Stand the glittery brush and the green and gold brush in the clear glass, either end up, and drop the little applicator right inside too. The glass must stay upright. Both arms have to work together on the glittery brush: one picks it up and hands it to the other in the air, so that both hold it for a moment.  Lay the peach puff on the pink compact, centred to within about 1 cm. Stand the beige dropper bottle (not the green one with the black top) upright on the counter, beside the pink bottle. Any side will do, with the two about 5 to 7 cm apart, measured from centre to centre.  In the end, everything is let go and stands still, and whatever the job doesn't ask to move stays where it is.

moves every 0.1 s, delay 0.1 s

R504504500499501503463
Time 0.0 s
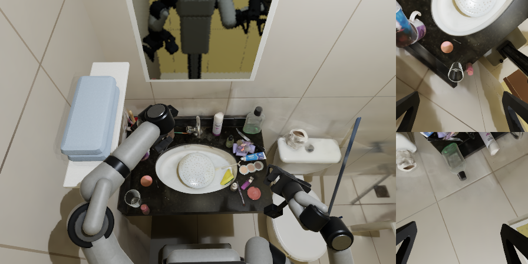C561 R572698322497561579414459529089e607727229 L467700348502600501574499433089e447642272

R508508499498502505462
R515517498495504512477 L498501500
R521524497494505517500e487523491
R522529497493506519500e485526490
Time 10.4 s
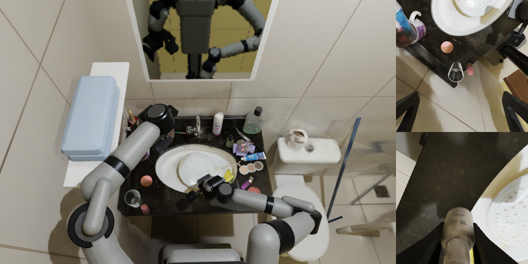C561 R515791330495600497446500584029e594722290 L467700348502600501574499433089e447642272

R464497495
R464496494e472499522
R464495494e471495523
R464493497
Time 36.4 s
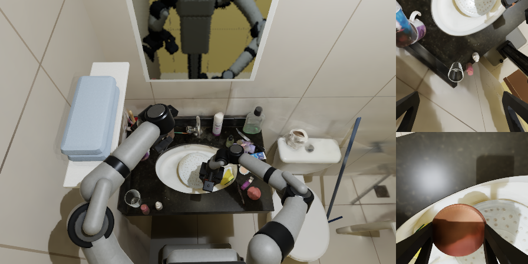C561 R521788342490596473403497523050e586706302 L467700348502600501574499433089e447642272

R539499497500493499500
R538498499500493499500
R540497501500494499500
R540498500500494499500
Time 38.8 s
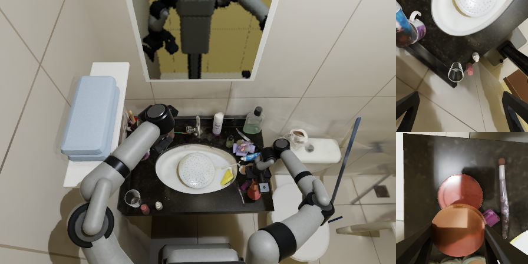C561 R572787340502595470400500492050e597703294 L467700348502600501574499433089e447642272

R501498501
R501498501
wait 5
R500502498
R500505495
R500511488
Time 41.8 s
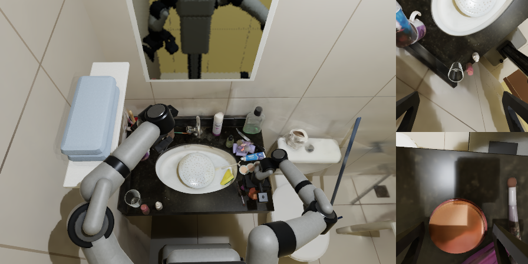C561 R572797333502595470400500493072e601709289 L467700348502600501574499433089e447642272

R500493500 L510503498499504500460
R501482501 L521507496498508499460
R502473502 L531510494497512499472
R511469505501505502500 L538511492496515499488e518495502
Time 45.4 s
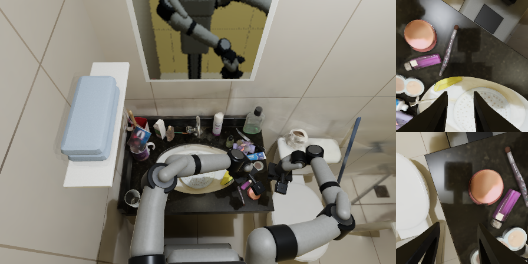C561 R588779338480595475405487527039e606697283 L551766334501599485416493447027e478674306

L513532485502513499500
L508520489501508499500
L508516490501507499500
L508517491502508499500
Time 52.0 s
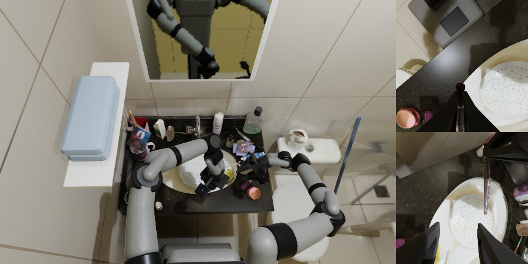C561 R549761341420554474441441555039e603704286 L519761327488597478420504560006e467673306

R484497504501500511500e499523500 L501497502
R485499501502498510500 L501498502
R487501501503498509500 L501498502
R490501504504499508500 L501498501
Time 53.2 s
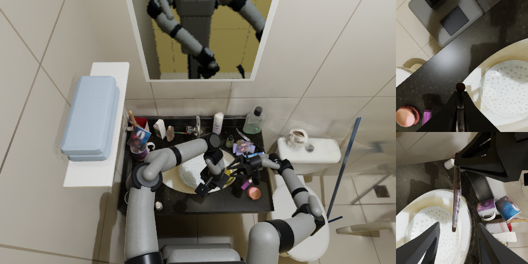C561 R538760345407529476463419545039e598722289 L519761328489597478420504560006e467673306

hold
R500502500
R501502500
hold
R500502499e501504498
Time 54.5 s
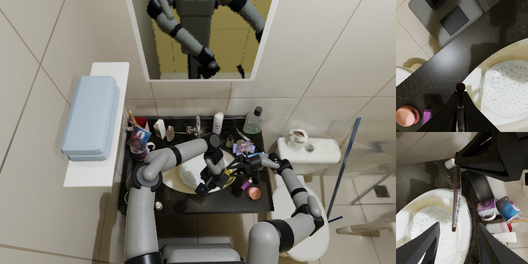C561 R538760345408529475462419544039e597723289 L519761328489597478420504559006e467673306

hold
R497501499
R494503498499500501500
R486507496498501501500
R483509496497502502500
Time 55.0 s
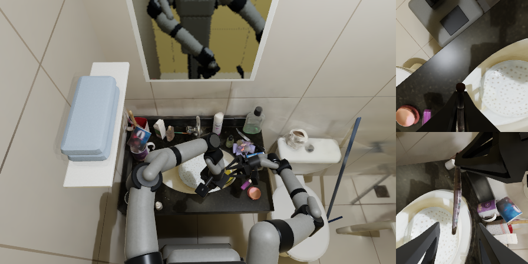C561 R536761345408530475462419545039e597725288 L519761328489597478420504559006e467673306

R483509495498502502500e500522487
R488508497498502502500e499521488
R489506495
R490506496
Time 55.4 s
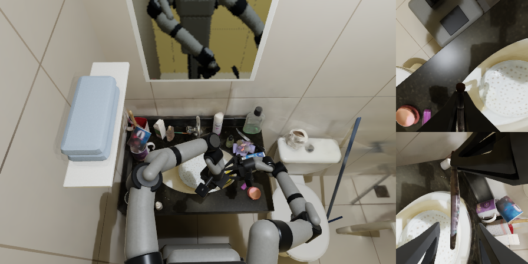C561 R531762344406527478465419547039e598731285 L519761328489597478420504559006e467673306

R491502498
R492500500
R492500499e497511494
R492502498e497513493
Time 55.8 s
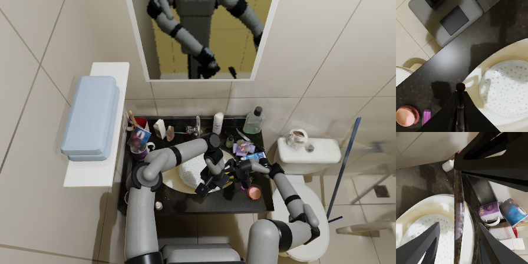C561 R528764343407527476464420547039e597733284 L519761328489597478420504559006e467673306

R493503497
R496504498499500500460
R499502500500500499460
R500500500500500500475
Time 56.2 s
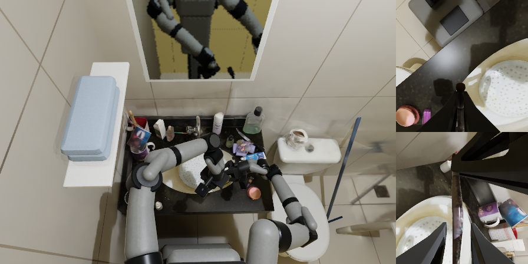C561 R526765342406526477466419548025e596737282 L519761328489597478420504559006e467673306

R500500500500500500492
R500500500500500500492
R499500500500500500492
L500499500500500500524
L500499500500500500524
L500496501500500500519
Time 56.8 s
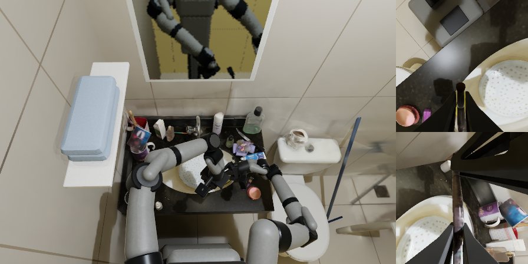C561 R526765342406527477465420548009e596737282 L519761328489597478420504559017e467672305

L501493502
L502480505
L502468507501501500500
L503475505
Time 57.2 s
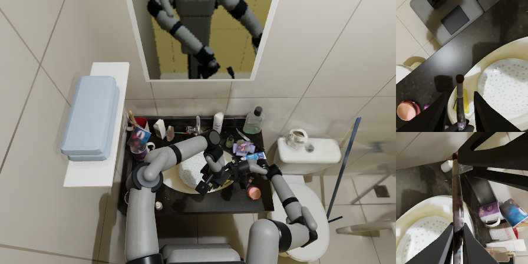C561 R526765342406527477465420548009e596737282 L519758329489597478419505558028e468671305

L501475503504501500500
Re498505497 L498471502506501500500
Re498505497 L497463504508501499500
L496476506505500500500
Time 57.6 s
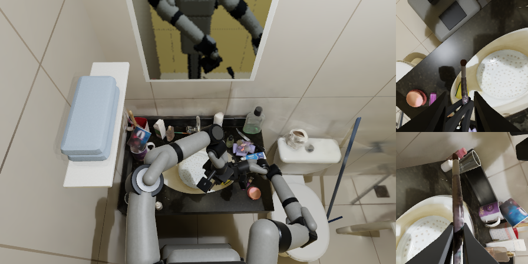C561 R526765342407527477465420548009e596737282 L521747330490598482420502560028e469663301

L496477504505500500500
L496471503506500499500
L497461503508500498500
L497474505506499499500
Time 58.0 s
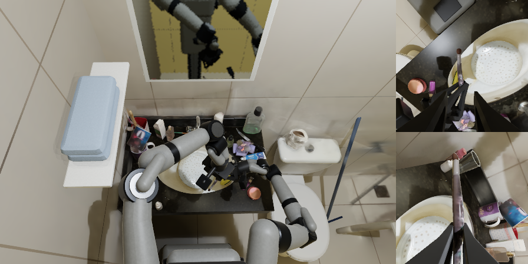C561 R526765342406527477465420548009e596738281 L521733332491599492420498560028e467655295

R498499502501500498492 L495477503506499499500
R496498504501501496492 L495472501506499498500
R494497504502501495492 L496462503508498497500
R497498503 L497474504506498498500
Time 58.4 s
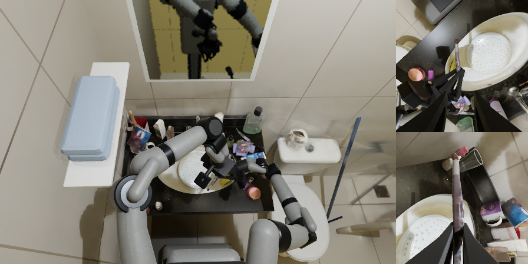C561 R524765343407530477462421547009e596738281 L519722333494600501420494559028e464649289

R494498507502502495492 L496477502506498499500
R489497511503503491492 L497471501506498498500
R485492513505503489492 L496462503508497496500
R492494509504502493492 L496475503506498497500
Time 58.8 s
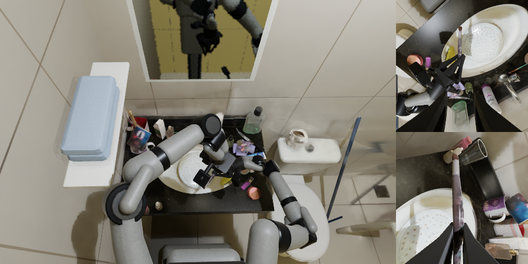C561 R520765345410540480456423546009e596738281 L519711334497599510418492556028e463644283

R492495510504503494492e498502501 L494477503505497497500
R490497514504504491492 L495472503506497496500
R484494514505504490492 L496462504507496495500
R489495510504502494492 L497474503505497497500
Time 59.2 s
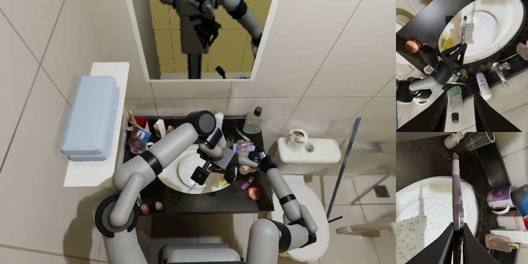C561 R517764350416552487448427545009e596738281 L518700335501598518415491553028e460641277

R490494511505502494492 L494477505505497497500e490498493
R489498514505503491492 L492472506505497495500e487498493
R485495516507503490492 L490464509506496492500
R489493510505502495492 L490479508504497496500
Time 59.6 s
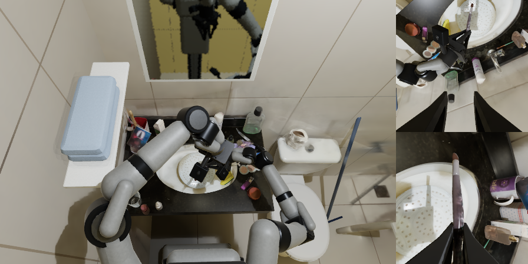C561 R514763354421561493442431543009e595738283 L517690336505597525413492550028e457639273

R489496509504502494492 L492478507504498496500
R488500513505503491492 L490474510504498494500
R485499516507503490492 L488467513505498492500
R489495509505501495492e491504507 L488480510503498495500
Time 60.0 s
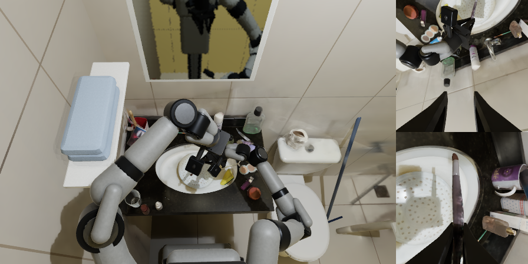C561 R509762360429570502436434540009e592738286 L514678340513594532411497545028e454638270

R491498509505501494492e490504506 L487484512503499495500
R489501513506503491492 L486481516503499494500
R487499517507504490492 L484474520503499491500
R489497509505501494492 L485485514502498495500e490506508
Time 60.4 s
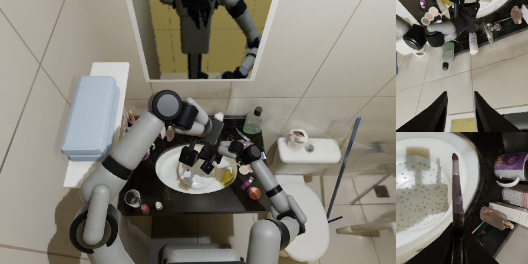C561 R505762365437577511431438538009e588739289 L510668345521590538410502544028e451638270

R489498513507502492492 L492499505
R486502520510504487492 L497506500
R480500524513503486492 L500503499
R480498525514503486492 L500502500
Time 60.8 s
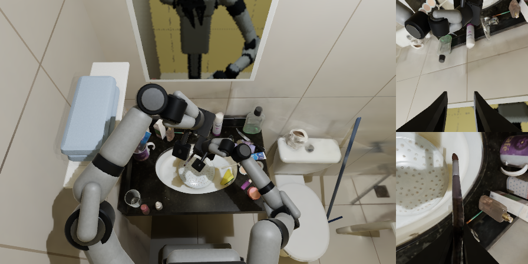C561 R500763372449583523424444534009e583738293 L507665348522589540409504542028e449640272

R485501527513504486492 L500502500
R484503524513503487492 L500502500
R485502525514503487492 L500502500
R485502524515503488492
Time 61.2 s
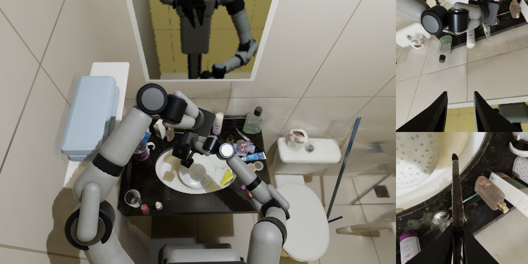C561 R494764382468585541416454529009e575737299 L507665348523589540409504542028e449640272

R485502524515502489492e478501508
R486503523515501489492
R486504522516500489492
R486505520516500489492 Le496503504
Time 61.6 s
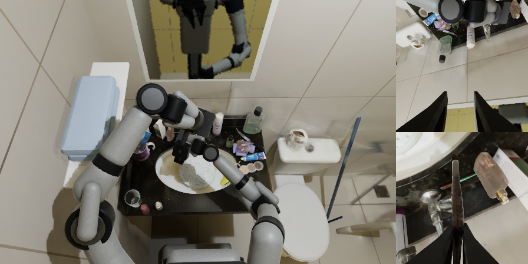C561 R491766391482580558410463524009e567737302 L507665348523589540409504542028e449640272

R489504520516500489492 Le496503504
R490504520516499489492
R491505519516498489492
R492505518516498489492
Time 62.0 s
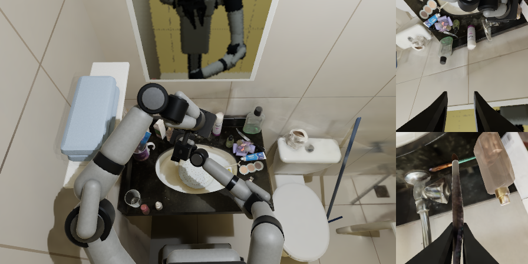C561 R487769400496565576405474517009e560736304 L507666347522589539410504543028e448640273

R493502510510498494492
R493502508509498495492
R494501510510498494492
R494506508509498493492
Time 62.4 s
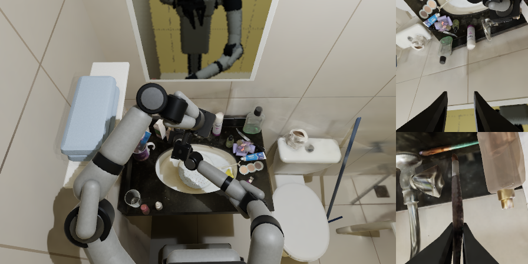C561 R485770404501553585403480513009e556736305 L507666348522589539410504543028e448640273

R496503505506498496492
R496502504506498497492e497487507
R496502505507498496492e496483508 Le496503504
R498502507507497494492 Le496503504
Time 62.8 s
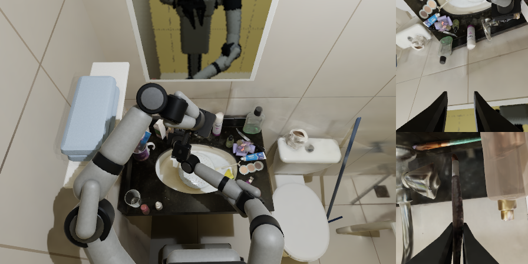C561 R484773406503543590401487510009e553734306 L507665347522589540410504543028e448641273

R498499508508498495492
R495500505507497496492
R494501501503498498492e494490504
R496500499e497490504
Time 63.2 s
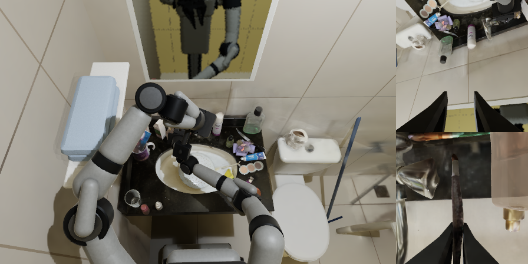C561 R484773409504535593401492508009e550732307 L507665347523589540410504543028e447641274

R499497501
R499495502
R499498501
hold
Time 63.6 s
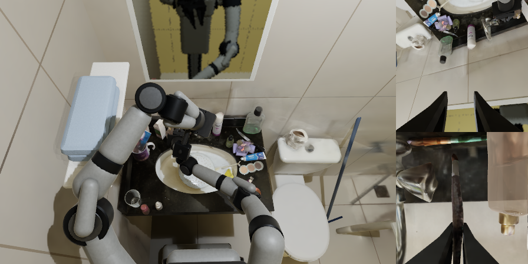C561 R483774409504535594400493506009e549730308 L507665348523589540410504543028e447641274

hold
hold
R501501504504499503492
R502503508507499505492
R503511509505500505492
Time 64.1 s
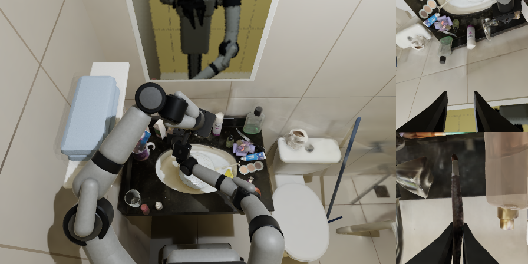C561 R483773410502531595401490505009e548730308 L507666348522589539410504543028e447641274

R501517507502500503492e481496502
R498513504e482490504
R496506502
R495500498
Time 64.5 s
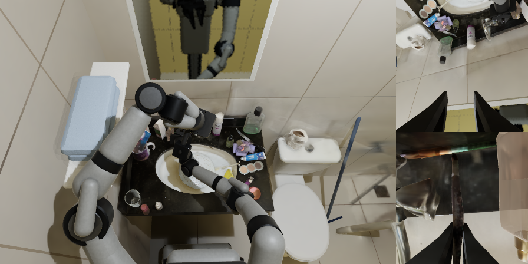C561 R485779413502528596401486506009e543729308 L507666348522589539410504543028e447641274

R497502494
R501503490e505494501
R506504489e509493501
R509502490
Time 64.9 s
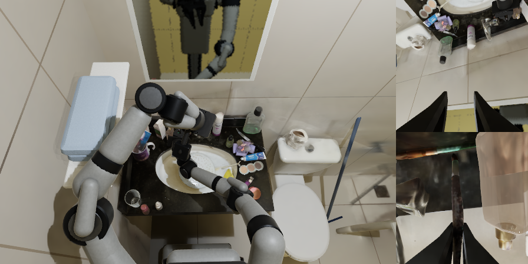C561 R482779410499528596401484503009e543728308 L507665348523589539410504543028e447641274

R509499490
R505502492
R505504493
R506503493
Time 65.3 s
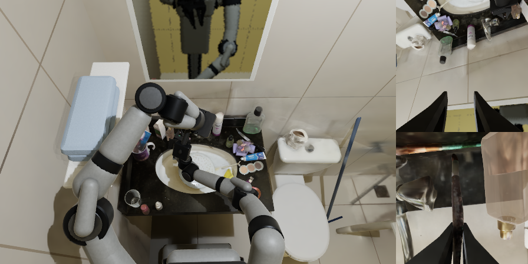C561 R484778407499527596401485503009e548728308 L507665348523589540410504543028e447641274

R505503492
R505503493
R505502493
R505503494
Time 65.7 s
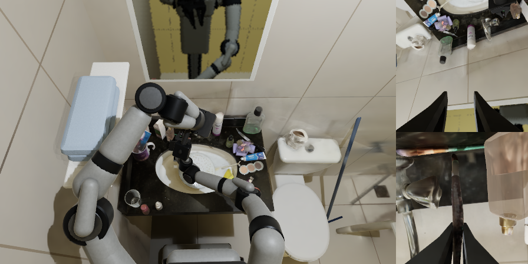C561 R485778404499527596401485504009e550728308 L507665348523589540410504543028e447641274

R505503495
R505503495e503495501
R504503496e501495501
R503501499
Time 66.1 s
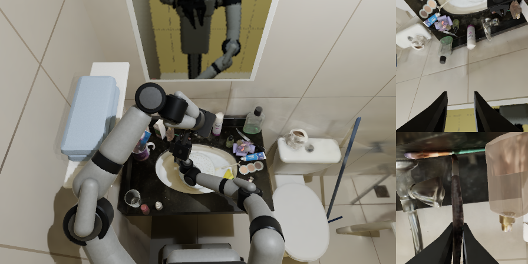C561 R485778402499527596401485503009e551727308 L507665348523589540410504543028e447641274

R504501500
R503502500
R504503500
R503503499
R503502499
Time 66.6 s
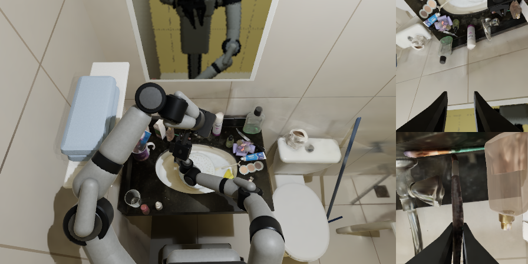C561 R485778402499527596401485504009e551726308 L507665348523589540410504543028e447641274

R502502500
hold
hold
hold
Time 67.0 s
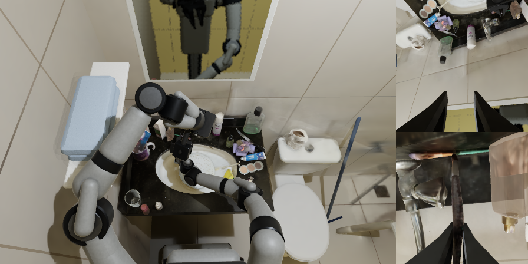C561 R486779402500527596401485504009e552726308 L507665348523589540410504543028e447641274

hold
R500496501
R500493501
R496491508
R493493513
R494498510
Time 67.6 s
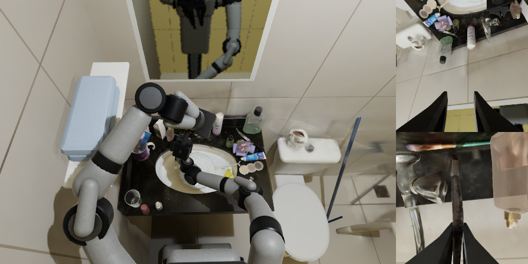C561 R487777404501527596401486505009e551725309 L507665348523589540410504543028e447641274

R491500508
R492503508
R494503509
R494506503
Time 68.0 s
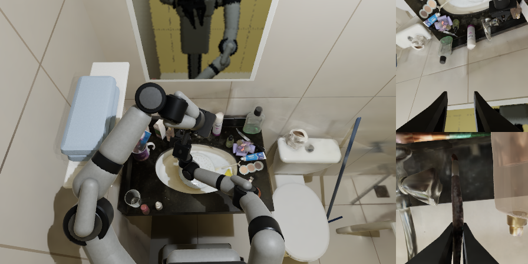C561 R486776408502527596401485506009e547725309 L507665348523589540410504543028e447641274

R494507501
R496507497
R499506495
R500504493
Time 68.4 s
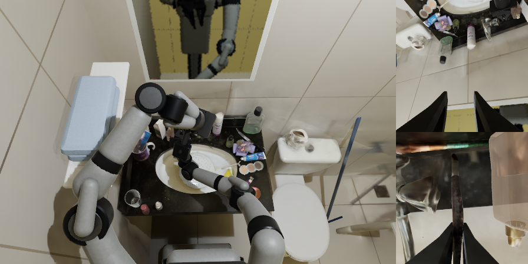C561 R485778409501527596401486506009e545726309 L507665348523589540410504543028e447641274

R501503495
R501503498
hold
hold
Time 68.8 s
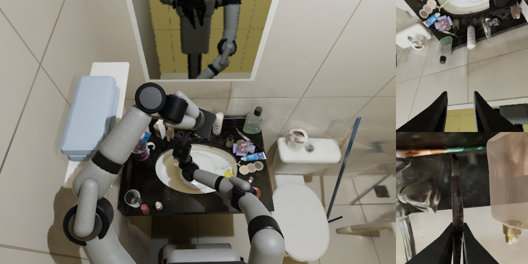C561 R485779408500527596401485505009e546727309 L507665348523589540410504543028e447641274

hold
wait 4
R501501498
R502502496
R502502493
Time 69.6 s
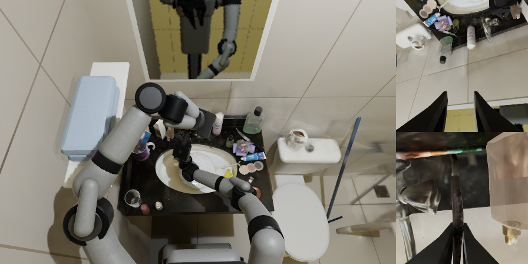C561 R485779407500527596401485504009e546727309 L507665348523589540410504543028e447641274

R503502490
R503501489
R504500489
R504500494
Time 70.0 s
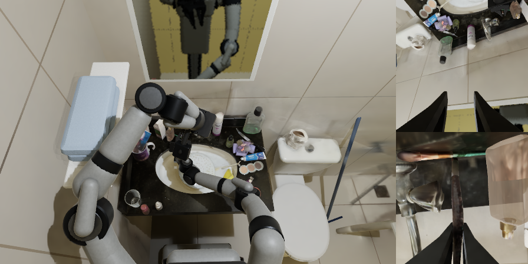C561 R485780403500527596401485504009e549727308 L507665348523589540410504543028e447641274

R503500495
R503500494
R502500493
R502500494
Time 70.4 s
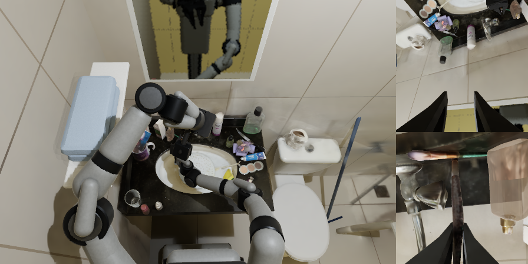C561 R486780401500527596401485504009e552727308 L507665348523589540410504543028e447641274

R503500494
R503500495
R503500496
R502500498
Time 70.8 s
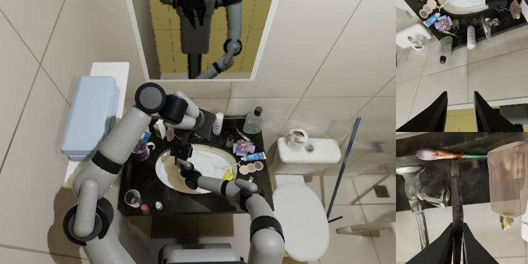C561 R486780399500527596401485504009e554727308 L507665348523589540410504543028e447641274

hold
hold
hold
R501496501
R500493502
